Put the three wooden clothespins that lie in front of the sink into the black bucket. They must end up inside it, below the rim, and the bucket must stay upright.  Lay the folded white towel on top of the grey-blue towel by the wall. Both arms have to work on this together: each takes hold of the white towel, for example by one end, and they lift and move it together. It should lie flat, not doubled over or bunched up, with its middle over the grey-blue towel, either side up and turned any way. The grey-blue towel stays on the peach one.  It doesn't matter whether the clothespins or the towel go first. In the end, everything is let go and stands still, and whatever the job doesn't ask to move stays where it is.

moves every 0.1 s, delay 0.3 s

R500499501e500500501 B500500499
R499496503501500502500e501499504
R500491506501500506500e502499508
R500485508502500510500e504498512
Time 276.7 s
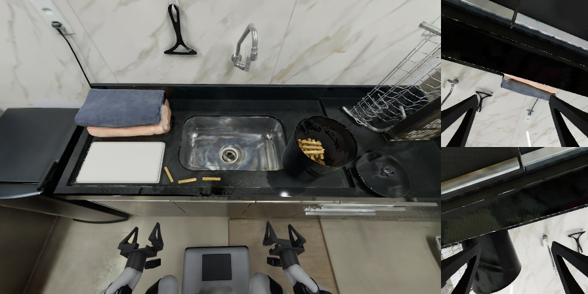C561 R556677272497538593404472508089e597723186 L433677268497538593406529485089e398722179

R500480510502500512500e505497516
R499476512502499514500e506495519
R499472513502499516500e506494522
R498469514502499518500e506492525
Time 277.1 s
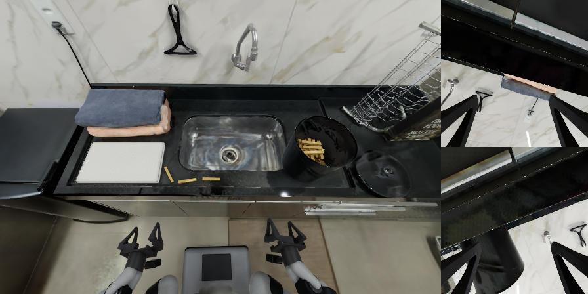C561 R556673275493537593408462508089e598722190 L433677268497538593406529485089e398722179

R496467514500499520500e506489527
R495466514499499521500e506486528
R493465514498498520500e506483528
R491466514496497520500e505480529
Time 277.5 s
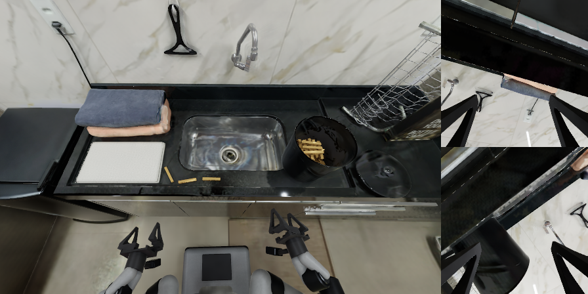C561 R556665281484534593419442507089e599720198 L433677268497538593406529485089e398722179

R489466513494497520500e504477529
R485467512493497520500e503474528
R481468510492497519500e501471526
R478472507490497517500e500469524
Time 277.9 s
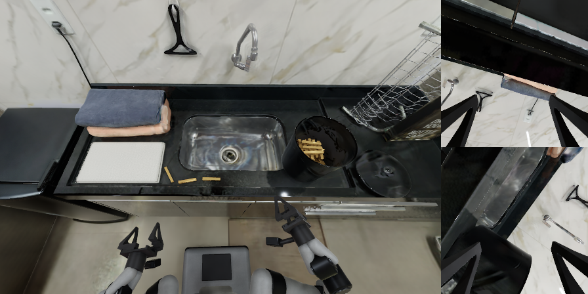C561 R553651290470535589443419513089e601712211 L433677268497538593406529485089e398722179

R475474504488497515500e499466522
R473478502487498513500e497465519
R472481499486498511500e496464516
R471485496486499510500e495464513
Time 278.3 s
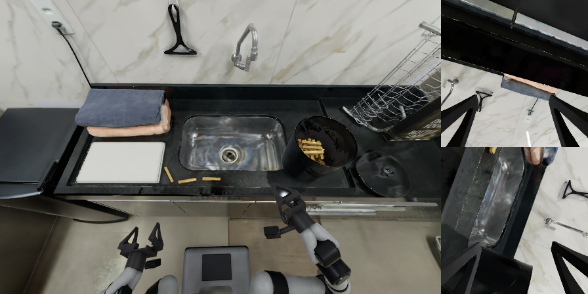C561 R545642295457540581467410527089e601701221 L433677268497538593406529485089e398722179

R471488494486500508500e494465509
R471492491486500506500e493466507
R474495489486501505500e493467504
R477497488487502504500e492470502
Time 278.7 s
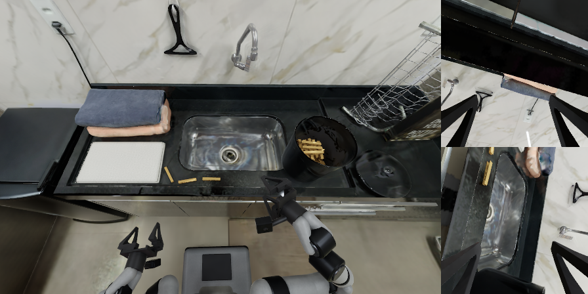C561 R536638296449549571480413545089e600689227 L433677268497538593406529485089e398722179

R479500488487503502500e492472500
R481501487489503502500e492474498
R484500488491503501500e493478497
R487502489492503500500e494482497
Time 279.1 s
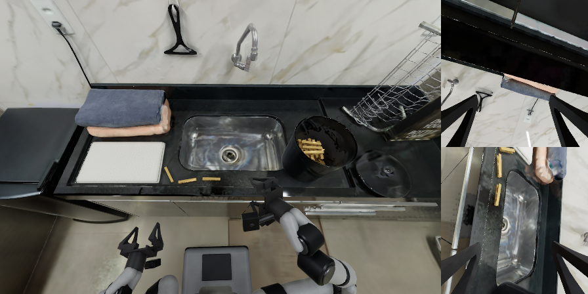C561 R525638293447560560487425564089e597676229 L433677268497538593406529485089e398722179

R491502491494503500500e495486497
R494499493497502501500e497490498
R496500496498501500500e498494499
R498500498e499497499
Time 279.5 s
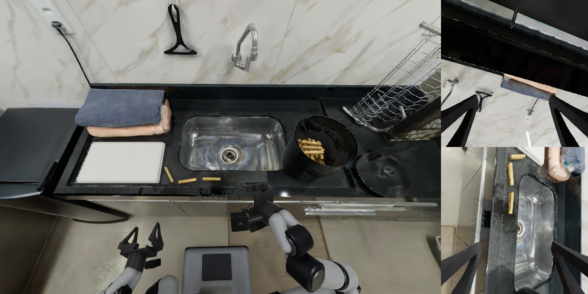C561 R519641289449569551492437577089e595668228 L433677268497538593406529485089e398722179

hold
hold
hold
hold
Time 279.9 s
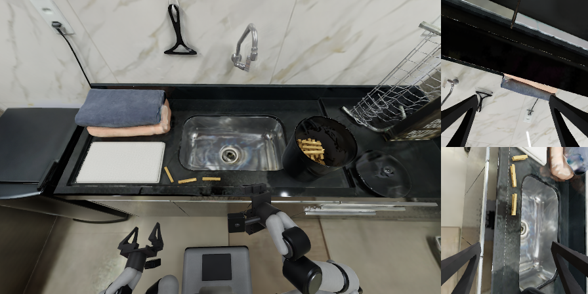C561 R517641287450571550493439579089e594665227 L433677268497538593406529485089e398721180

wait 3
R499508500495502497460 L494487503495503498461
R497517500490504493460 L488475507490506496461
R498513499492504493460e494476482 L488474508491506496476
R499508498493504493472e492475481 L492476507490507498500
R500510498492504492488 L490473507488508497500
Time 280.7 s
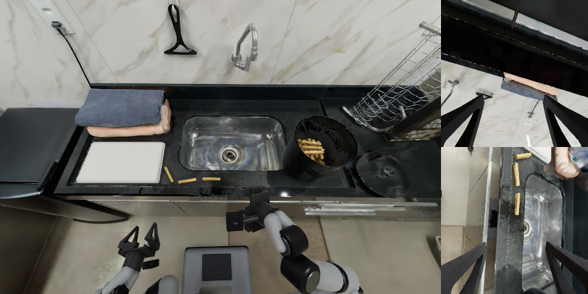C561 R517644287453575546492445583064e593663226 L431673269500542591406531486064e396718182

R498510498493503493500 L490473507491506496500
R496510498493502494500 L492475507491506497500
R496514499491503493500e488476495 L490473509492508496500
R496509499494502495500e495471490 L492479506494505498500
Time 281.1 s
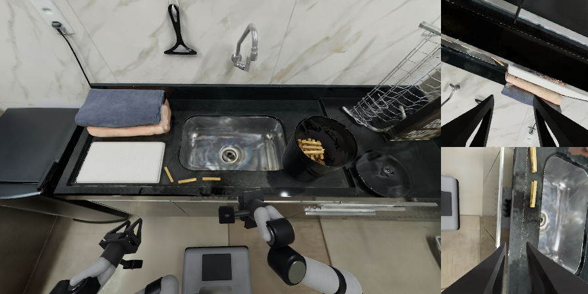C561 R517651287465586537492458590026e589654222 L426663272512554583408537489049e391704191

R497497499498501497500 L496485503496503499500
R499490499 L497489500495502501500
R498504498495502496500 L492480506496503497500
R499505499494502497500e497467495 L493483504496503497500
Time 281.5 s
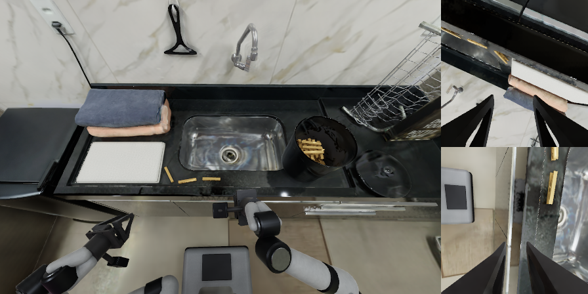C561 R515658287473592527492469595026e586647221 L422655274521561576409540493049e391694197

Re499466491 L496487500495501500500
R497495500498501496500 L496483504496503498500
R500497500497502496500 L493483504496503497500
R496499497498499498500 L494487500494501500500
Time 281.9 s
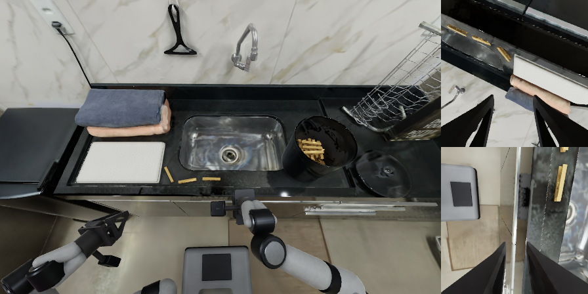C561 R515662286478595522493476597026e586639220 L420651275526563573410543495049e391686196

R497498499498500498500e499469499 L497489500496502500500
R499499499497501499500e498467497 L495489500495502501500
R498502499494501496500 L492479505497503496500
R496496500497500497500 L492484504496502497500
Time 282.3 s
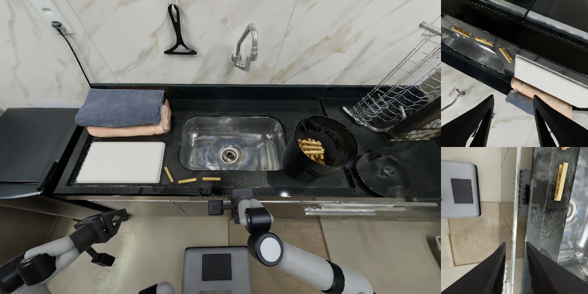C561 R515662286482596520493478597026e586628221 L419648277529567568410544495049e391677195

R496498499 L494489501496501500500
R499495500 L499494498495502503500
R499503497495501497500e496472510 L494485503496502498500
R499503497495501497500e495472509 L492485502494502499500
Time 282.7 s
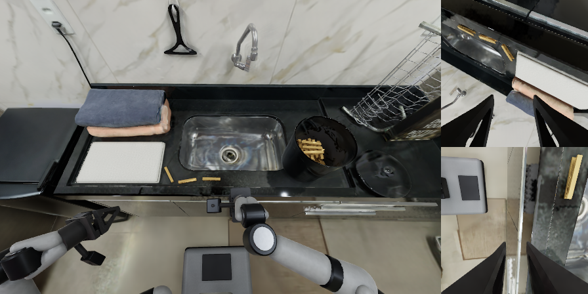C561 R514664286486598515494484598026e584619223 L417643278534569564412547496049e391669195

R495501499496501497500 L492483504496502497500
R496495501 L495487501497502500500
R497498499 L495491499495502501500
R500496500 L497492499496501501500
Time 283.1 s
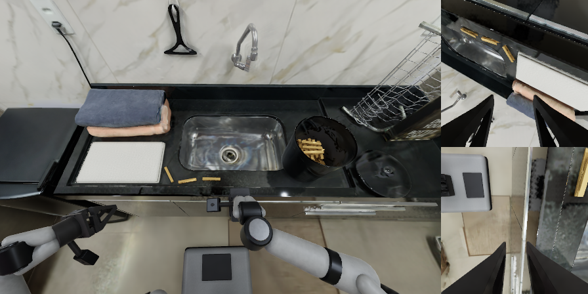C561 R515667286490599511495489599026e583612227 L416640278536572560412548496049e391660194

R498499499498500498500e495477510 L494488501495502500500
R497504498495501497500e491476515 L493486504497502498500
R497499499497500498500 L494488502496502499500
R496495501499500499500 L496487501496502500500
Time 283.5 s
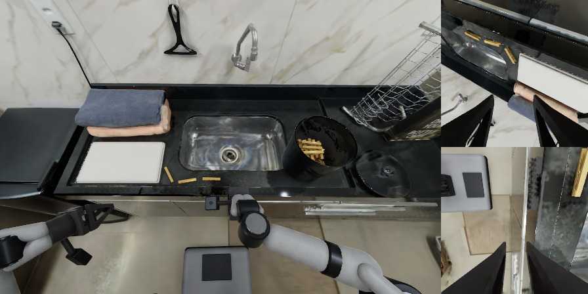C561 R514666286491599510496490599026e583606230 L415637278538574556412548496049e391653194

R498499500497501498500 L496487501496502499500
R498502499496501498500 L496487501496502499500
R498499501498500499500 L495488502497502499500
R498499501498500499500 L496488502497502499500
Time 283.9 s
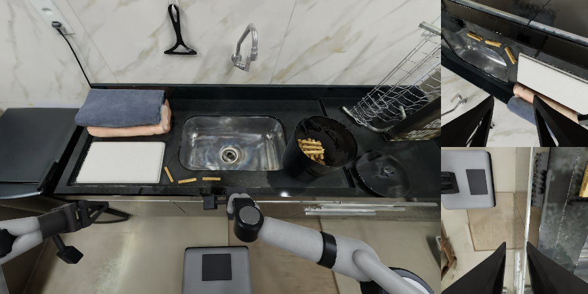C561 R514669285495600505497495600026e580598236 L412634279541576551413549496049e390643194

R499500500498501498500e493484512 L496489502497502499500
R498500500498501498500e492484512 L496489502497501499500
R497497499 L498491501
R498497499 L499494500
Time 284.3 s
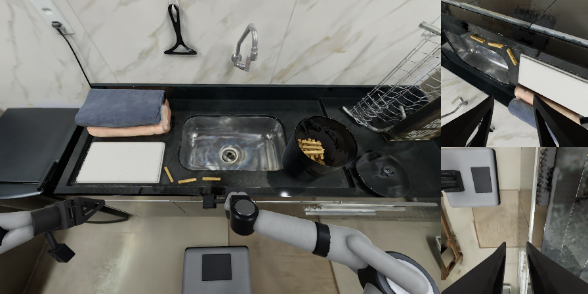C561 R514671285498600501498499600026e578595241 L411631280544577546414551497049e390634194

hold
hold
hold
hold
